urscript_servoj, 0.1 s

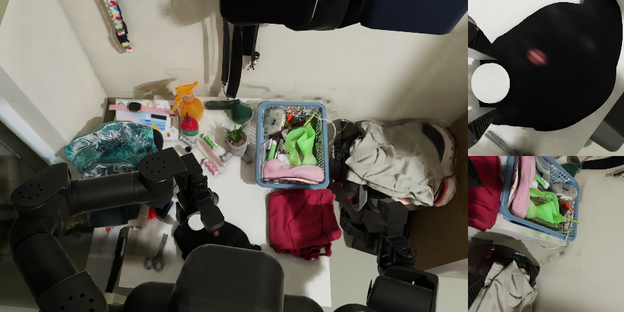R joints 24 -15 -30 -152 -8 72 39, 369 -328 165, 77 25 -59, 28 -96 -4, 94. L joints -68 46 -90 -115 -11 14 -86, 306 110 64, -25 0 -97, -54 83 14, 58. Camera 31 -3 1218, 39 2 -92, 9 -100 2
servoj([0.4190, -0.2634, -0.5199, -2.6557, -0.1387, 1.2531, 0.6884]) # right
rq_move(0) # right
servoj([-1.1812, 0.7984, -1.5694, -2.0126, -0.1971, 0.2484, -1.4979]) # left
rq_move(98) # left

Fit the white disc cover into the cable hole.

servoj([-1.1783, 0.7948, -1.5820, -2.0062, -0.2027, 0.2505, -1.4862]) # left
rq_move(95) # left
